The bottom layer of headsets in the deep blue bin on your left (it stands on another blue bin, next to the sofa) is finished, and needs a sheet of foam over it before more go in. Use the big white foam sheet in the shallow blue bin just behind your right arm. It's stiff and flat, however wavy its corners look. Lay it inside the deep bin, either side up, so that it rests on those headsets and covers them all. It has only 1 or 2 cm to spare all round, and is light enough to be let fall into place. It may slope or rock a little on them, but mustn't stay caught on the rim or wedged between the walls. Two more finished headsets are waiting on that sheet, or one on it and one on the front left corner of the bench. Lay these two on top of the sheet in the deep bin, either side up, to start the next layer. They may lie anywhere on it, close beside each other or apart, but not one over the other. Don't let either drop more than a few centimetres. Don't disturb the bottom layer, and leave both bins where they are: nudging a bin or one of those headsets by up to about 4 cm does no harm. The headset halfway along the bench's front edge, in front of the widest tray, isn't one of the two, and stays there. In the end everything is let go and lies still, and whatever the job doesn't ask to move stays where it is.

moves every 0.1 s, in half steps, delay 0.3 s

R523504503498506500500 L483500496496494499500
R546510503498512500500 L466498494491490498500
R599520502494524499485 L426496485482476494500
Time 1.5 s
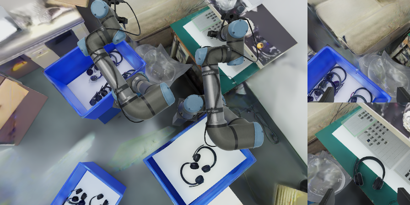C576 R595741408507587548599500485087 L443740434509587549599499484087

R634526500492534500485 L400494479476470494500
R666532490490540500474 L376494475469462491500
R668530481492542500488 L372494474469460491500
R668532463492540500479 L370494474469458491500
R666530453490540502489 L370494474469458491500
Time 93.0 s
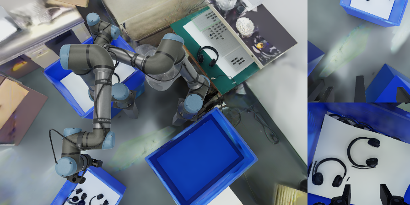C576 R404802416493599486454484412045 L411769228500600500404500527087

R500496502
R500496502
R500496500
R500496500
hold
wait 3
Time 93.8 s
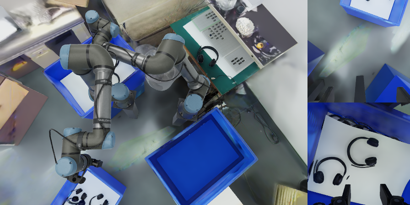C576 R404798416493599486454484412045 L411769228500600500404500527087

hold
hold
hold
hold
hold
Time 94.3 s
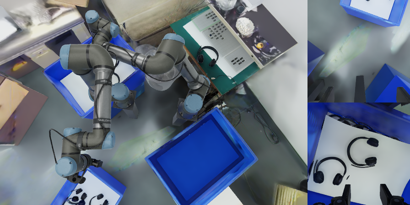C576 R404798416493599486454484412045 L411769228500600500404500527087

hold
hold
hold
hold
hold
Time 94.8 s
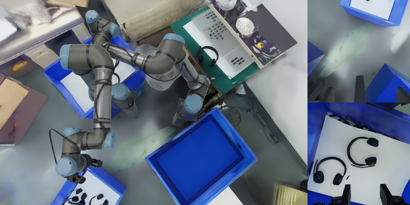C576 R404798416493599486454484412045 L411769228500600500404500527087

done
